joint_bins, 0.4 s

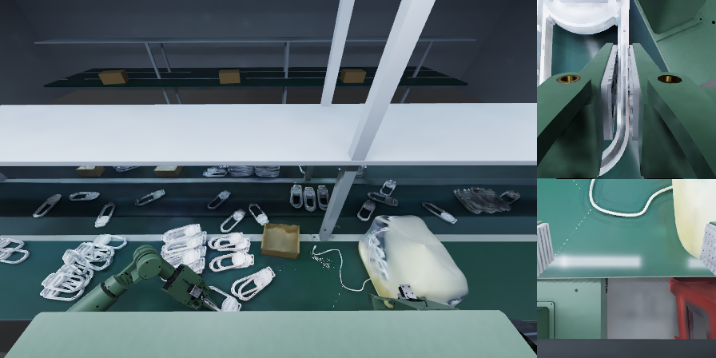R joints 63 -99 56 140 -31 -95 -166, 279 -370 203, 42 0 -91, -1 -100 0, 85. L joints -83 -73 125 -110 -38 86 76, 293 224 43, -20 -46 -87, -91 41 -1, 6. Torso joints 319. Base. Camera 110 0 888, 73 0 -68, 0 -100 -1

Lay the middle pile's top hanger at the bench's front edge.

128 128 128 128 128 128 128 255 128 127 128 131 128 125 130 0 128 128 128 128
